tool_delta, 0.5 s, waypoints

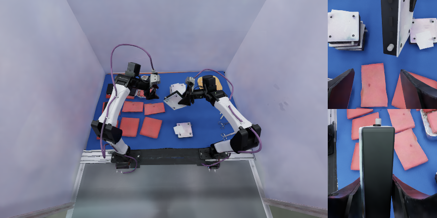R 98 688 433, -95 29 7, 15 26 95, 32. L -41 643 465, 86 50 12, 8 10 -99, 66. Camera 955, 0 88 47, 100 0 0

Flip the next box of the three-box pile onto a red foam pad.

R505509526509506474485 L518521494489498491509
